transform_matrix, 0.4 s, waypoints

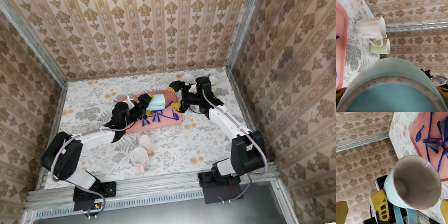R 351 -104 244, 47 82 -34, -34 -18 -92, 92. L 354 -2 202, 65 -75 -16, 4 -18 98, 78. Camera -192 -49 961, 54 -4 -84, -10 -100 -2
right matrix: 0.816 -0.344 0.465 0.351 -0.545 -0.185 0.818 -0.104 -0.195 -0.921 -0.338 0.244; gripper: 0.092
left matrix: 0.762 0.044 0.645 0.354 0.642 -0.179 -0.746 -0.002 0.083 0.983 -0.165 0.202; gripper: 0.078

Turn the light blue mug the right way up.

right matrix: 0.828 -0.313 0.465 0.345 -0.516 -0.099 0.851 -0.088 -0.221 -0.944 -0.244 0.259; gripper: 0.093
left matrix: 0.757 -0.108 0.645 0.362 0.646 -0.026 -0.763 0.007 0.099 0.994 0.050 0.249; gripper: 0.036
